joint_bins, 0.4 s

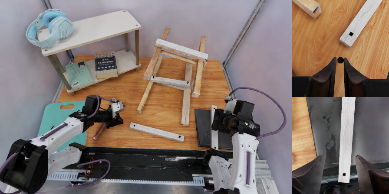R joints -20 40 40 -56 -6 -9, 163 -354 127, 56 -10 -82, -17 -99 0, 55. L joints -17 58 22 -10 43 33, 197 135 74, 28 -80 -53, -94 -35 5, 8. Camera -173 15 846, 57 -1 -82, 3 -100 3

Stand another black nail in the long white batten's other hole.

128 128 128 128 128 128 152 122 130 113 144 127 124 0
